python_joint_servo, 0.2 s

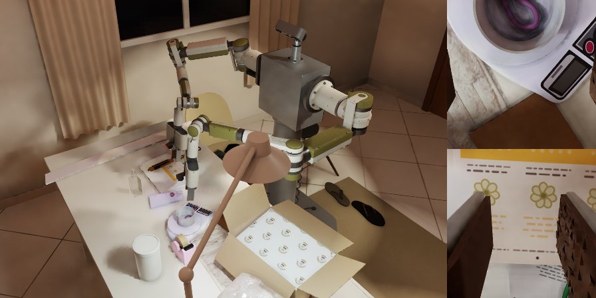R joints -16 48 -107 -112 -80 -116, 471 -281 97, 13 1 -99, 6 -100 0, 28. L joints 2 88 -60 -86 84 -33, 600 80 188, 9 -4 -100, -43 -91 0, 61. Camera 1218 1230 1292, -47 -68 -56, -83 56 0
right.servo_j([-0.279, 0.841, -1.868, -1.949, -1.393, -2.032])
right.gripper.move(0.028)
left.servo_j([0.033, 1.533, -1.039, -1.494, 1.474, -0.570])
left.gripper.move(0.061)

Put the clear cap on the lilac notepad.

right.servo_j([-0.282, 0.959, -1.889, -1.946, -1.443, -1.912])
right.gripper.move(0.027)
left.servo_j([-0.051, 1.457, -1.087, -1.582, 1.538, -0.546])
left.gripper.move(0.084)
